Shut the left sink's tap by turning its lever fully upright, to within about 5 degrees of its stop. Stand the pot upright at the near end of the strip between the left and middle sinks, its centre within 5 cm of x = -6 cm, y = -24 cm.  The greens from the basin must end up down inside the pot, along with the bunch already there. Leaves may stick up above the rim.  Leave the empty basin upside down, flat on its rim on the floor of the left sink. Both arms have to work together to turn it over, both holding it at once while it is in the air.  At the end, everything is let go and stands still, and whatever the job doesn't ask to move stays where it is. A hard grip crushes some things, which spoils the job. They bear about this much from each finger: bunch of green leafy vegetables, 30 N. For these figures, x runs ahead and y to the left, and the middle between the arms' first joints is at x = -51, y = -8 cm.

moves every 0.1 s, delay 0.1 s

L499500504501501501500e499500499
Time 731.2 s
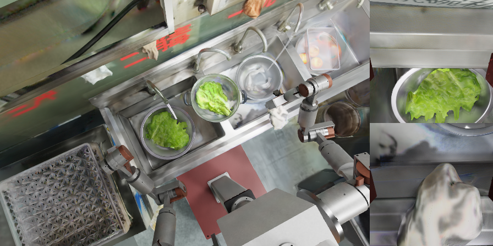C583 R623780313500600504590498543084e656764267 L422777236497600503455496589084e471753194

L496502514504504503500e498502497
L491503528507509505500e494503495
L490504540510512506500e490504494
L491503551513515507500e487505491
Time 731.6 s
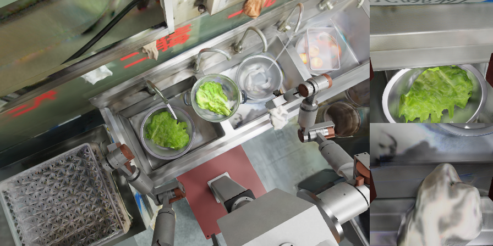C583 R623781313500600504590498543084e656764267 L419777245493599511463487592084e469754193

L496502559515518508500e486506490
L504502565516519507500e485506488
L513502566517520506500e483506487
L522502565518521504500e483506486
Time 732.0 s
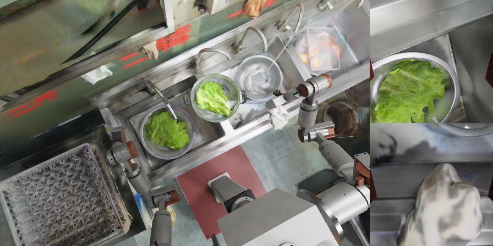C583 R623781313500600504590498543084e656764267 L418778271488593536491463593084e462756189

L532503561518520502500e483506485
L538503554517518500500e483505485
L542504546516516498500e484504486
L543504537515515496500e486504486
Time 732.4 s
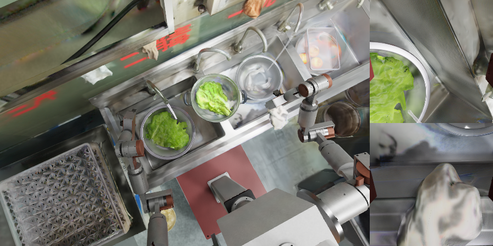C583 R623781313500600504590498543084e656764267 L431779296500580560518441578084e454758183

L541506528512513496500e487503487
L536505520510509496500e488502490
L531504514508507496500e491502491
L522504509506505496500e494501494
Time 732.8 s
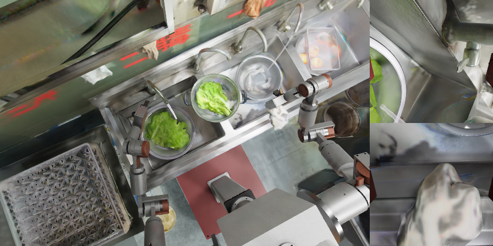C583 R623781313500600504590498543084e656764267 L447781308515568572526427563084e449759178

L514502505503503497500e497501496
L507501502e500501499
L503500501
L503499500
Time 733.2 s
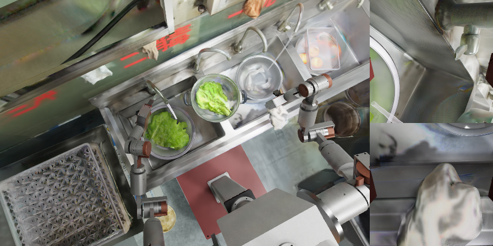C583 R623780313500600504590498543084e656764267 L451782309520565573526424560084e447759176

L503499500
L503500500
L503500500
L502499500
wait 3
R496499503e497498502
R486497512498500503500e490494510
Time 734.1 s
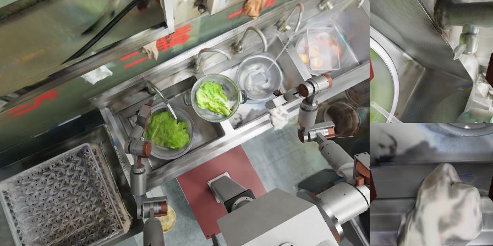C583 R623780313500600504590498543084e655764268 L451782309520565574526424560084e447759176

R472494522497499506500e480488518
R459490529496498507500e472481525
R448485534495497508500e465474530
R443480534495496509500e463468532
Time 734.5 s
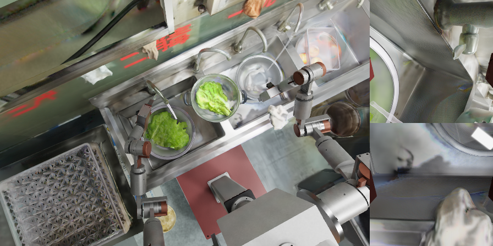C583 R609778323492600499589508544084e647758275 L451782309520565574526424559084e447759176

R441476532494496509500e463464531
R442473528494496508500e464461529
R445473522496496507500e467462524
R454476515497496506500e474467518
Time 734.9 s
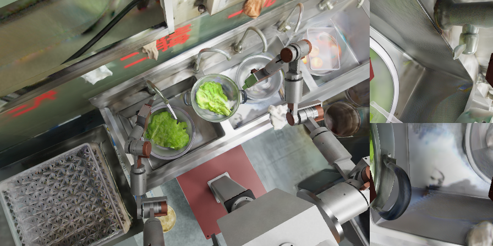C583 R585768336480597489585523548084e632743288 L451782309520565574526424559084e447759176

R465481509497497504500e480473513
R480487505498499502500e488483508
R492495502e495493503
hold
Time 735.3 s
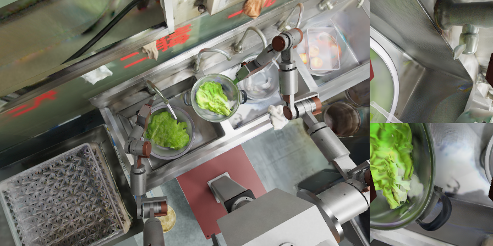C583 R573761340475596485582529549084e624734293 L451782309520565574526424559084e447759176

hold
hold
hold
R499506499500500500462 L501506502500500500460
R498511498500500500462 L502511504500500500460
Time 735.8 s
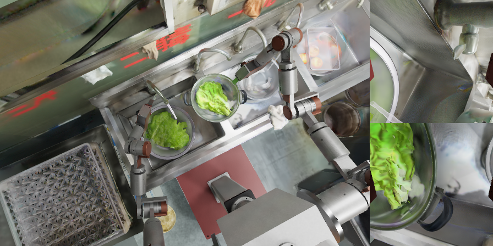C583 R572761340475596485582529549075e624734293 L451782309520565574526424559075e447759176

R497512497500499500481 L502512504500500500460
R497512497500499500495 L502511505500500500460
R497513498 L502510506500500500464
R497513498 L503509508500500500481
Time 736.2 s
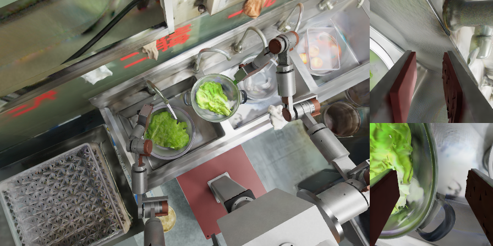C583 R571766339475596485582529550048e624736291 L452787311520565574526424560009e448759177

R497513497 L504506510
R497513497 L504502511
R497512498 L504500512
R497512498 L504500512
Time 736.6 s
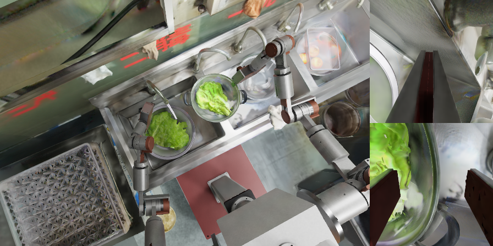C583 R570772338475596485582529550048e624739289 L454790315520565573526424560000e450758180

R497512498 L504496511
R497513498 L504493509
R497513498 L503490505
R497513498e495505492 L501488502
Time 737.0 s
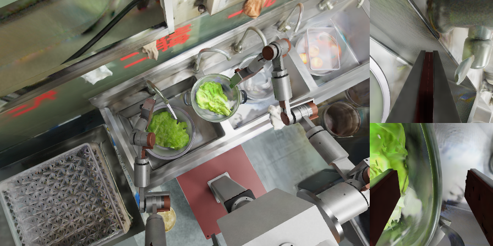C583 R568777338475596485582529550048e624741287 L455788319520565573526424560000e451756184

R497512497e495505492 L501487502
R496512497 L502487502
R497512498 L502488503
R497512498 L502489504
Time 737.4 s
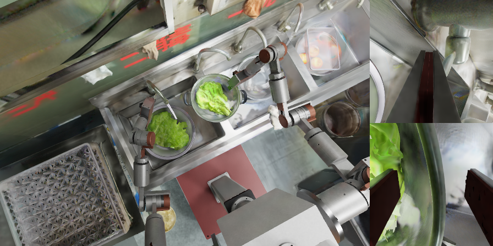C583 R567782337475596485582529550048e623743284 L456783320520565573526424560000e450755186

R498508499 L502493503
R499502499 L502494504
L502493505e494495504
L502494505e493495503
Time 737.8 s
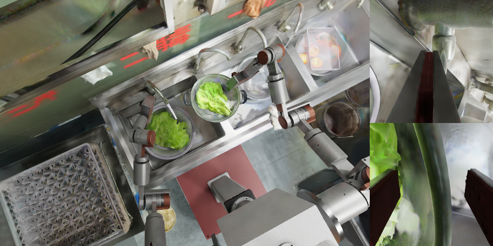C583 R566785336475596485582529550048e623744283 L457780322520565573526424560000e450753187

L502494505
L502495505
L502496505
L501497504
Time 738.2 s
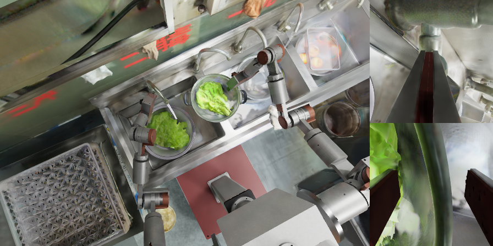C583 R566785336475596485582529550048e623744283 L457778324520565573526424560000e449751189

L502497504
L502497505
L501498504
L501498503e495497501
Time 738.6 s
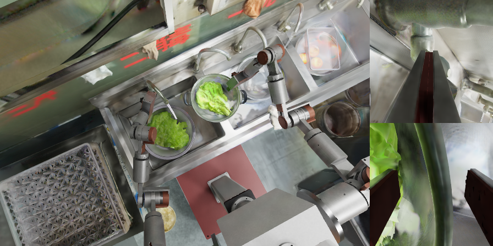C583 R566785336475596485582529550048e623744283 L458776325520565573526424560000e449750191

L501498504e494496501
L500499503
L500499502
L501499502
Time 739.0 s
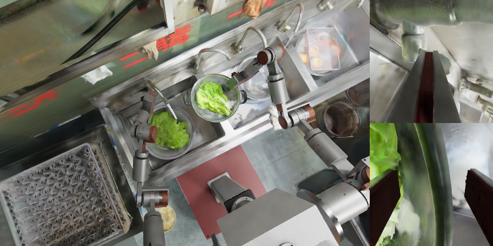C583 R566785336475596485582529550048e623744283 L459776327520565574526424560000e448749192

L501499502
L501499502
L501499503
L501499503
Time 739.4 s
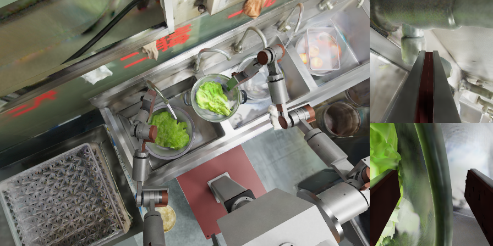C583 R566785336475596485582529550048e623744283 L459776328520565573526424560000e448748193

L501500502e494497500
L501500502e494497500
L501499502
L500499502
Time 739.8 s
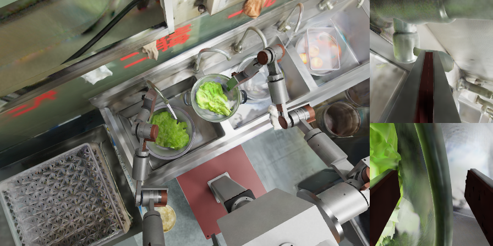C583 R566785336475596485582529550048e623744283 L460775329520565573526424559000e447747194

L500499503
L501499503
Re496500497
Re496500497
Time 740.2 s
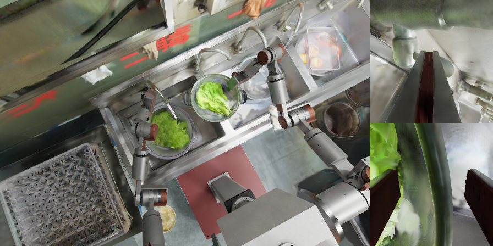C583 R566785336475596485582529550048e623744283 L460775329520565573526424560000e447746194

hold
hold
hold
hold
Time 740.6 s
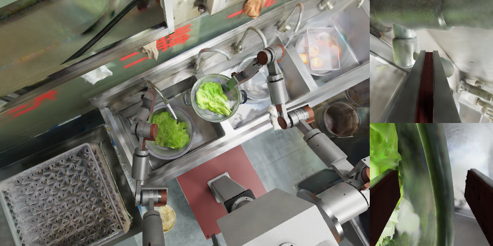C583 R566785336475596485582529550048e622744283 L460775329520565573526424560000e447746194

hold
hold
R501500500500500500460 L498499494
R501500500500500500460 L496499489
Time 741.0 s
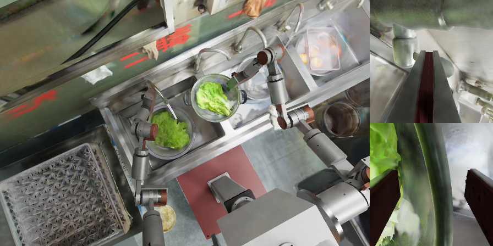C583 R566785336475596485582529550038e622744283 L460775329520565573526424560000e447747194

R500500500500500500472 L498499493
R500500500500500500491 L497500491
R500500500500500500492 L496499488
R500500500500501500492 L496501491
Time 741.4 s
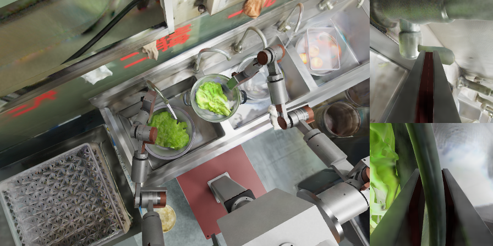C583 R566785336476596485582529550009e622744283 L459774325520564574527424559000e446748191

R500500500500501500492 L497500492
L496499489
L497500492
R502499495500501500492 L497501491497500502500
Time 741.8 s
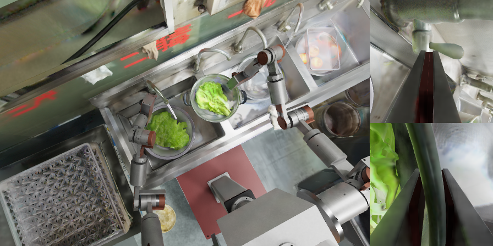C583 R566785336476596485582529550009e622744282 L458774322520564574527424559000e444750188

R505498490500503500492 L496502488493500503500
R506499488500503500492 L495502488492500503500
R506501488500503500492 L495501488492500504500
R505501488500503500492 L495501487492500504500
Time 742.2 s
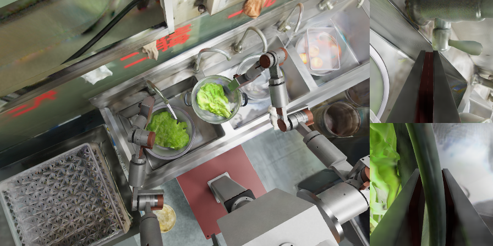C583 R568784333475596487584528546009e623747279 L456775316518572567529431567000e442749189

R505501488500503500492 L495501487492500504500
R506500488500503500492 L494501488492500504500
R506500488500504500492 L495501488492501504500
R506501488500504500492 L496501487492502504500
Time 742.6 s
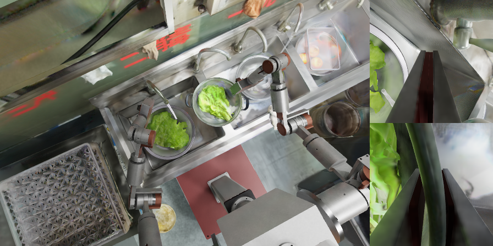C583 R571784328474596488587528541009e624752275 L454776311513581557533442574000e440745191

R506501488500503500492 L495501487492502505500
R506500488500503500492 L495501488492502505500
R506500488500503500492 L495501488492502504500
R505501488500503500492 L495501487492502504500
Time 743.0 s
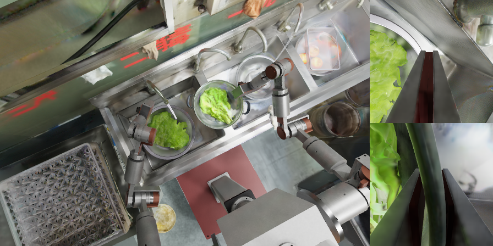C583 R573784322474596490589528536009e626755270 L452776305509588546539454580000e438741195

R506501488500503500492 L496502487492503505500
R506500488500503500492 L497502487492503505500
R506500488500503500492 L496502487492503505500
R505501488500503500492 L497502487492504505500
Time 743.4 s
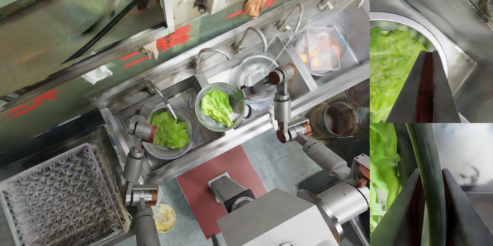C583 R575784317473596491591528532009e627759266 L450777299504594535545467583000e437737198

R506501488500503500492 L498502487492504504500
R506500488500503500492 L498503487492505504500
R506500488500503500492 L498503487492505504500
R506501488500503500492 L499503487492505504500
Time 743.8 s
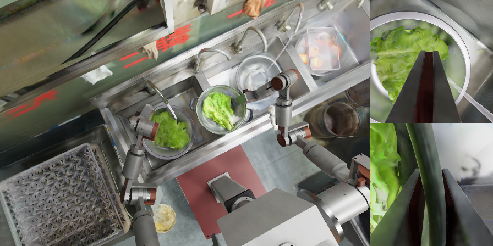C583 R578784312473596493592528527009e628762261 L448779293499597522553481583000e436733200

R506501487500504500492 L499503487491506504500
R505500488500504500492 L500504488491506504500
R505500489500503500492 L500504488492506504500
R503500493 L500502493496503502500
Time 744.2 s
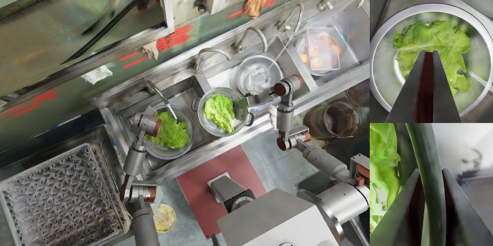C583 R580784307472596494593528521009e629764257 L448781287495599510560495580000e437729203

R503501493500501500492 L500502494496503502500
R504500492500502500492 L500503491494505502500
R504500492 L501502492494504502500
R504500493500502500492 L501502493495504502500
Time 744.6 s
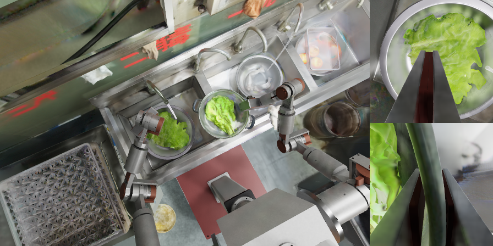C583 R582785304472596495594528519009e629766254 L448782283492600502565504576000e438727205

R503501493 L501503493495505501500
R503501494500502500492 L501503494495504501500
R503500495 L501502495496503502500
R502500495 L501501495497503501500
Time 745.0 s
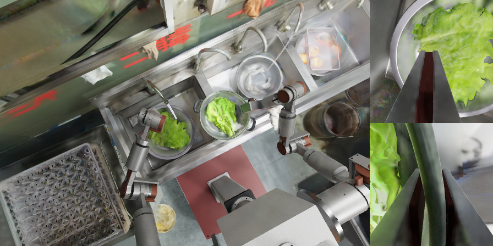C583 R583785301472596496594529516009e630767251 L448783281490599495569511571000e439726207

R502500495500501500492 L501502495497503501500
R502500496 L500502496496503501500
R502500496500501500492 L500501496497503501500
R502500496 L501501497498502500500
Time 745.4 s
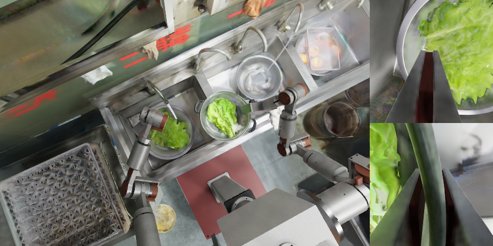C583 R584785300472596496595529515009e630767249 L448784279488599491572515567000e440725208

R502500496500501500492 L501502497497502500500
R501500497 L500501497
R501500498 L500500498499501501500
R501500498 L500501498498502501500
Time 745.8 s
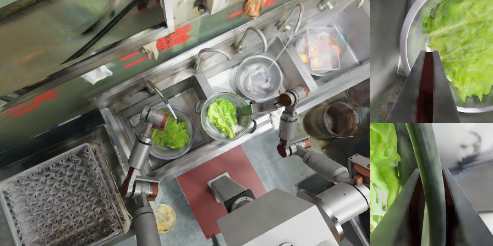C583 R584785298472596497595529513009e631768248 L449784277487598488574518565000e441724209

R501500498500501500492 L501501498
R501500498 L501501498498501500500
R501501498 L500501498
R501501497 L501501498499502500500
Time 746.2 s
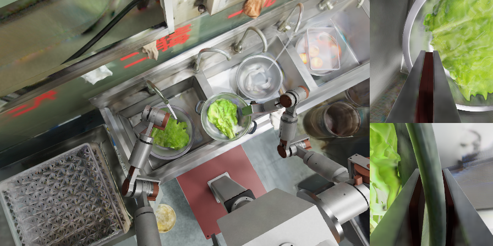C583 R585785298472596497595529512009e631768247 L449785276487598485575520563000e441724210

R501500497 L501501498498502500500
R501500498500501500492e506501501 L500501498498501500500
R501500498e506502501 L500501498498502500500
R502500498 L501501498
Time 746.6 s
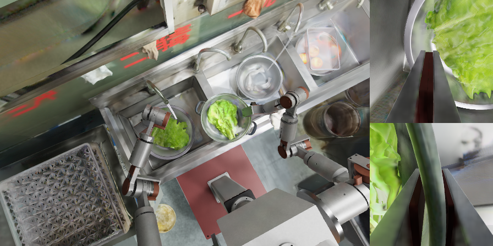C583 R585785296471596497595529512009e632769247 L449785275486598483577521560000e442723210

R501500498 L501500498499501501500
R501500499 L500501498
hold
hold
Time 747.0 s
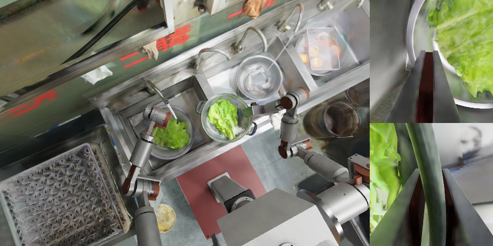C583 R585785296471596497595529511009e632769247 L449786275485597482577523559000e442723211

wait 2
R500500500500500500540 L500500500496521496540
R500500500500500500540 L500500500493541492540
R500500500500501500529 L500499501494544492530
R500500500500501500506 L499499500494543492508
L499500500493543492500e501501500
